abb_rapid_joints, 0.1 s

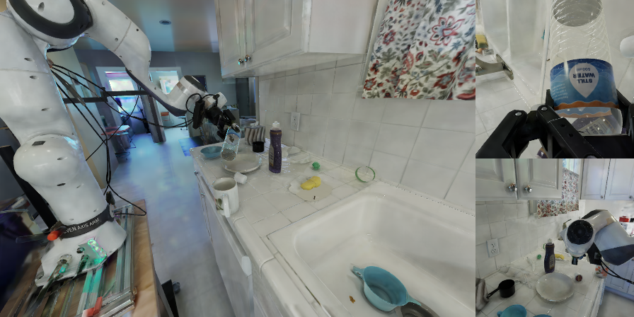R joints 12 2 7 -124 -59 107 39, 547 -22 203, 20 -80 -57, -7 57 -82, 59. Camera 217 -603 376, 46 80 -38, 85 -52 -7
MoveAbsJ [11.5,2.5,7.5,-124.4,-58.7,106.5,39.2], vmax, fine, tool0;
g_MoveTo 58.7;

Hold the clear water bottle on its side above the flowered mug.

MoveAbsJ [8.4,-7.2,4.8,-138.4,-67.6,112.5,20.8], vmax, fine, tool0;
g_MoveTo 57.9;
